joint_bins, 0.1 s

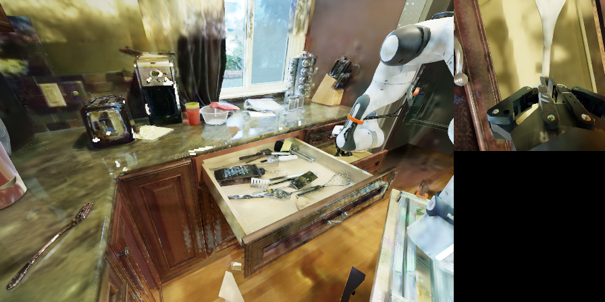R joints -47 47 -8 -123 -5 199 -100, 358 -520 -201, 21 -42 -88, -76 50 -42, 11. Camera 205 602 336, 62 -62 -48, -72 -70 -3

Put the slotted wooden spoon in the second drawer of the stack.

112 136 141 138 113 124 127 1
